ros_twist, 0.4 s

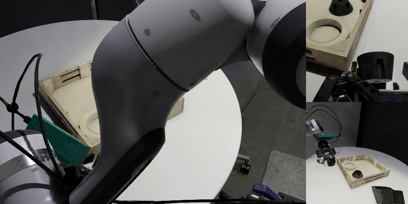R 529 43 39, -22 -79 -57, -97 24 3, 71. Camera 250 410 650, 30 -67 -68, -91 -41 0

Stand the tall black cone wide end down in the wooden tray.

twist: {linear: {x: 0.000, y: -0.004, z: -0.011}, angular: {x: 0.01, y: 0.00, z: 0.00}}
gripper: {position: 0.070}
